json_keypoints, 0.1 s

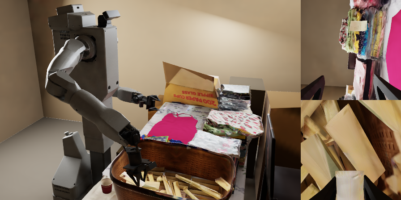R 619 -664 186, 25 -9 -96, -34 -94 0, 35. L 407 171 222, 93 -38 -2, -6 -9 -99, 67. Camera 1041 -1637 961, -34 88 -34, 93 36 0
{"right": {"points": [588.1, -653.2, 301.3, 627.9, -638.5, 185.7, 609.3, -690.3, 185.8]}, "left": {"points": [296.3, 215.9, 224.0, 405.0, 167.1, 178.1, 409.9, 174.6, 265.1]}}

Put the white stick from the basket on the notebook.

{"right": {"points": [573.2, -632.8, 345.8, 620.0, -618.6, 234.0, 610.4, -661.6, 233.2]}, "left": {"points": [298.0, 216.7, 225.5, 406.8, 167.9, 179.5, 411.5, 175.4, 267.1]}}
